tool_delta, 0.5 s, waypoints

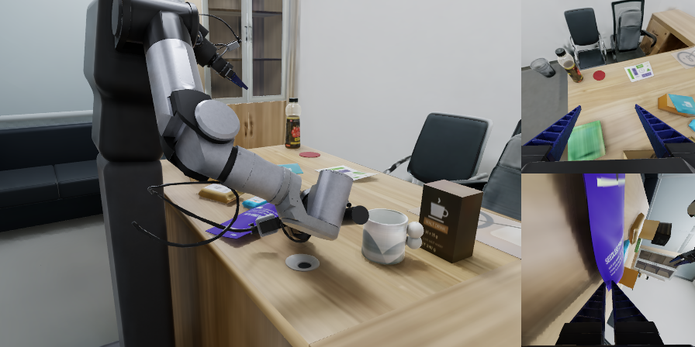R 61 397 931, -28 46 84, -33 -87 36, 12. L -66 122 1522, 77 61 19, 24 0 -97, 103. Camera 427, 0 29 96, 100 0 0

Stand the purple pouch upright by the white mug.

R501521502500500500488
